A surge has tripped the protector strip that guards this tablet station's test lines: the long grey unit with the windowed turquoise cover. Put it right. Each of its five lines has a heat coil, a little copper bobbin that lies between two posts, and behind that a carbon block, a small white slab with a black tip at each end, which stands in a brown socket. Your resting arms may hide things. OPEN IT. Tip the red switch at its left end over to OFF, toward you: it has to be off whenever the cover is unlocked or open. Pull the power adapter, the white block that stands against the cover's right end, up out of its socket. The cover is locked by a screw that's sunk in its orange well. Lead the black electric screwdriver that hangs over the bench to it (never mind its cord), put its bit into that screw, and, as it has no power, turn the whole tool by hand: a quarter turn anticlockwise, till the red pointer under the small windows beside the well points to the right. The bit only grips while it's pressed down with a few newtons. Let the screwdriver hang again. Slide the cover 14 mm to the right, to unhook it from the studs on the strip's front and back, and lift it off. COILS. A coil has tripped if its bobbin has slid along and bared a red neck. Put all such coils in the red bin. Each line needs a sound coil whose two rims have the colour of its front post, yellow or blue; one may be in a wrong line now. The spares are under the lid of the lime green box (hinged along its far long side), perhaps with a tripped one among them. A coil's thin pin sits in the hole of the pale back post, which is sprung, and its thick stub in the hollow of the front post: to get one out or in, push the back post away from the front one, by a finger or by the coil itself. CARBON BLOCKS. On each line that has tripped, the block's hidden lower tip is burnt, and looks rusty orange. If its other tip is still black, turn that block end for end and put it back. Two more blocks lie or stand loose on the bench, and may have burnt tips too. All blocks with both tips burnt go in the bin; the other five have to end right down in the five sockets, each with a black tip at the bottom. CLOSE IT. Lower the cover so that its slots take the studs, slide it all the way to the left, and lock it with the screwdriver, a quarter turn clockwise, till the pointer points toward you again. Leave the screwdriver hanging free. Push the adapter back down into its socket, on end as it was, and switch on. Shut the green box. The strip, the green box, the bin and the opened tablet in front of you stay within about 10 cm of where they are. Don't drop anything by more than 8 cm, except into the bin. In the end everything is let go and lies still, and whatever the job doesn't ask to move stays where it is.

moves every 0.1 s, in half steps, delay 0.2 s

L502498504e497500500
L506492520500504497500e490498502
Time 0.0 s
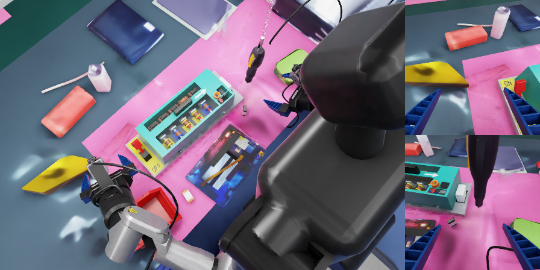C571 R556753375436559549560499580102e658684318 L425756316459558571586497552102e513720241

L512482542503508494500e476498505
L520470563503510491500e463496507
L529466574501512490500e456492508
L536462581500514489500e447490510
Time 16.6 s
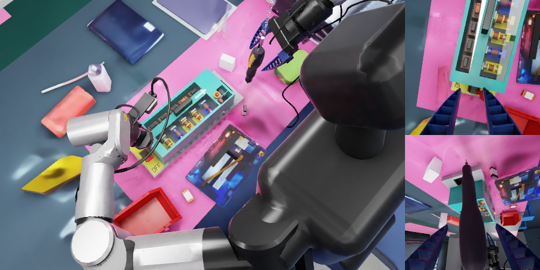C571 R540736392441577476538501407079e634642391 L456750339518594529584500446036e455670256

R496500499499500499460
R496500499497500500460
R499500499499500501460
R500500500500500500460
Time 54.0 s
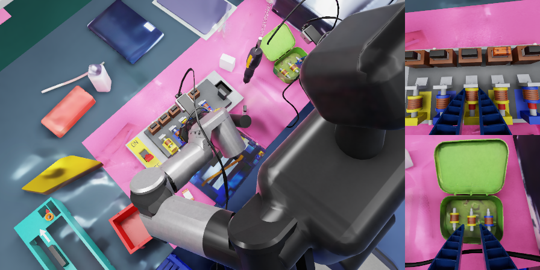C571 R584773410468586539577500564025e636650390 L485776357462583541574501567019e473694281

L493498507
L495494506488498489490
L495490506477498478490
L492488509481498479490
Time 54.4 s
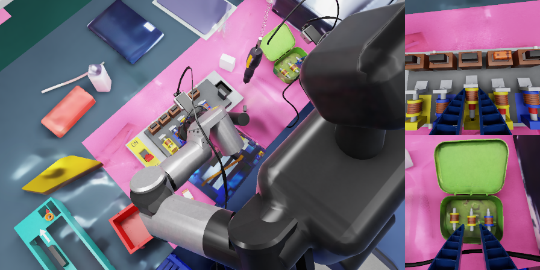C571 R584773410468586539577500564025e636650390 L485776357463585539574502567019e473693282

L492490509485498483490
L492490509485498486490
L490492510485498486490
L492492509485498486490
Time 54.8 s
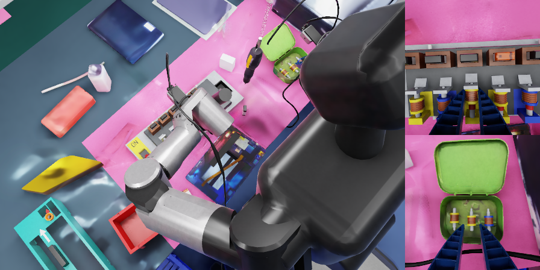C571 R584773410468586539577500564025e636650390 L485776357477594525575501566019e472688286

L492492509484498485490
L493492507484498485490
L492492509485498486490
L497494503487498488490
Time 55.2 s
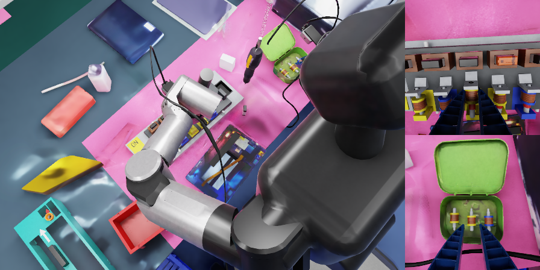C571 R584773410468586539577500564025e636650390 L485775357487598514575501566019e473685290

L503496497490496490490
L505498494490498490490
L505498491490500490490
L503498497494498495490
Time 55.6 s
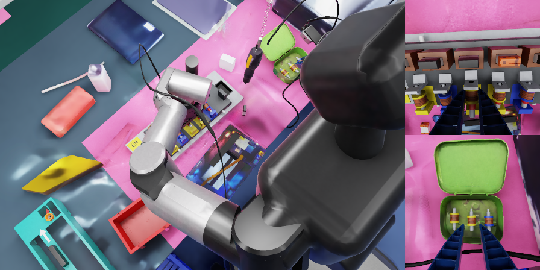C571 R584773410468586539577500564025e636650390 L486775356496600503574501567019e475684294

L501496499497498497490
L501492496497500497490
L503488494
L503486494497498497490
